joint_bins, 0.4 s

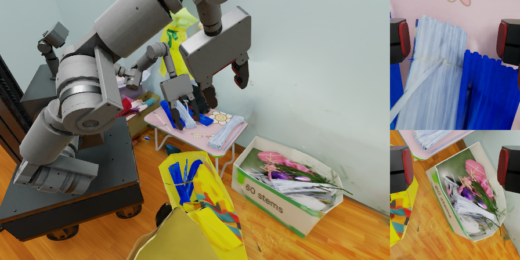R joints 47 74 105 12 3 103 -100, 555 -288 783, 41 37 -84, 90 1 44, 106. L joints -147 -96 132 -83 -44 104 15, 535 91 377, 16 -36 -92, -97 -25 -7, 106. Camera 226 -847 1138, 27 72 -64, 94 -35 0

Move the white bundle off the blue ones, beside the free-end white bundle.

128 128 128 128 128 128 128 255 126 127 126 137 125 126 132 254
